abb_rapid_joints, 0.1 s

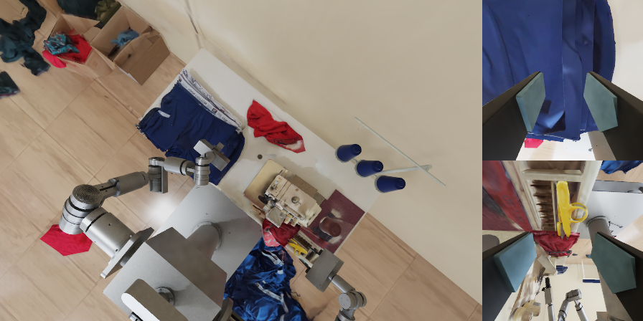R joints 123 -48 60 89 84 -87 -68, 328 -402 84, -1 58 -81, -100 -4 -1, 61. L joints -118 -98 146 -99 -3 117 -55, 435 223 104, 26 9 -96, -1 -100 -10, 43. Camera 369 26 1308, 9 7 -99, 63 -78 0
T_ROB_R: MoveAbsJ [123.1,-48.2,60.0,88.8,83.6,-86.8,-68.5], vmax, fine, tool0;
T_ROB_R: g_MoveTo 60.8;
T_ROB_L: MoveAbsJ [-117.8,-97.8,145.6,-98.9,-3.3,116.8,-54.9], vmax, fine, tool0;
T_ROB_L: g_MoveTo 43.2;

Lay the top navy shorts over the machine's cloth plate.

T_ROB_R: MoveAbsJ [123.1,-48.8,59.5,88.7,83.1,-86.6,-68.6], vmax, fine, tool0;
T_ROB_R: g_MoveTo 55.5;
T_ROB_L: MoveAbsJ [-117.4,-97.3,145.8,-98.9,-3.1,115.8,-54.9], vmax, fine, tool0;
T_ROB_L: g_MoveTo 43.6;
